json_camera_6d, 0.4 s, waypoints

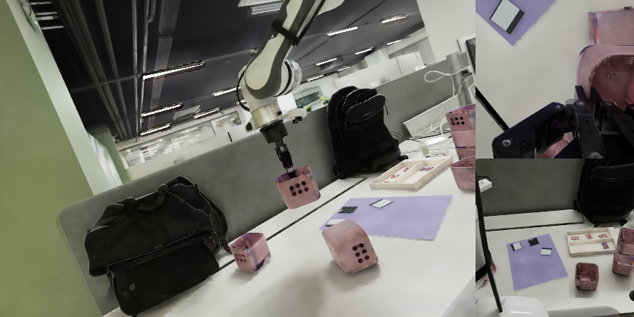R 164 49 703, 39 92 1, -13 7 -99, 4. Camera 399, -36 -93 -7
{"arm": {"position": [0.164, 0.049, 0.703], "rotation": [0.911, -0.388, -0.143, -0.126, 0.068, -0.990], "gripper": 0.004}}

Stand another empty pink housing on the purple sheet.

{"arm": {"position": [0.267, 0.035, 0.692], "rotation": [0.735, -0.244, -0.632, -0.586, 0.238, -0.774], "gripper": 0.000}}
